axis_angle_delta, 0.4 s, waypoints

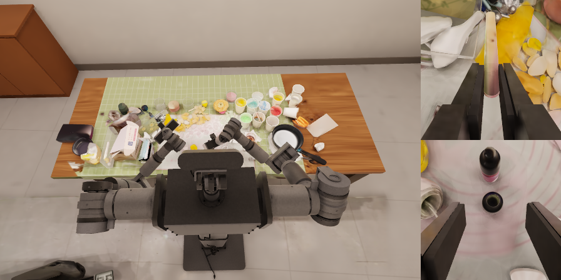R 425 -16 100, 35 17 -92, 45 -89 0, 36. L 527 269 116, 58 22 -78, 65 -71 28, 8. Camera -170 -6 1255, 48 1 -88, -2 -100 -2

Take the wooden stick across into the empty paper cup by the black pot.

right position: 0.0 0.0 0.0; gripper: 3.6
left position: -1.9 -2.8 2.9; rotation: -0.16 0.95 -0.26 27.2; gripper: 0.5
